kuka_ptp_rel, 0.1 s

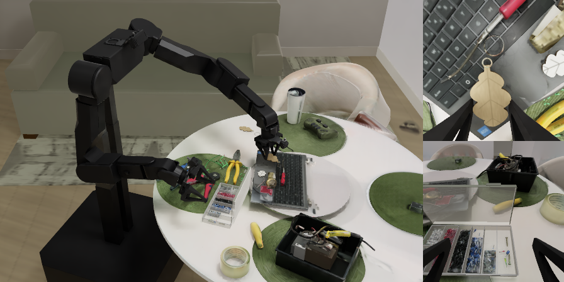R joints 4 5 -1 -105 -6 1 31, 448 -223 121, 94 2 -34, 2 -100 -1, 99. L joints 63 -15 -76 48 65 -1 -69, 595 114 82, 13 -6 -99, -56 -83 -3, 42. Camera 909 -1469 1244, -28 78 -56, 94 34 0

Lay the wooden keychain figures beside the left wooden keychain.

L: PTP_REL {A1 -0.57, A2 -2.26, A3 0.11, A4 3.11, A5 0.09, A6 1.81, A7 -0.38}
L: GRIP(0.0)
